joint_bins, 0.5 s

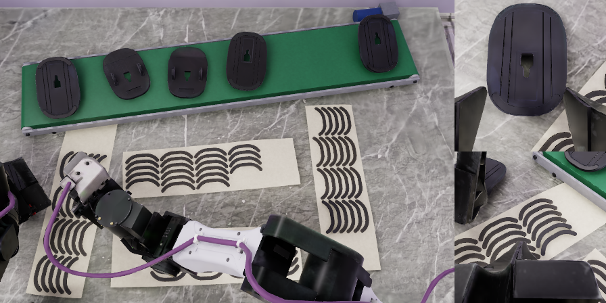R joints 69 129 78 35 14 2, 257 246 69, 56 78 -28, 82 -57 4, 0. L joints 9 59 20 -10 -19 -17, 236 388 39, 57 42 -70, 56 -83 -4, 85. Camera 2 -5 863, 39 -1 -92, 3 -100 2

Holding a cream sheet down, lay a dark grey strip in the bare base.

128 128 128 128 128 128 0 127 98 130 122 127 127 255
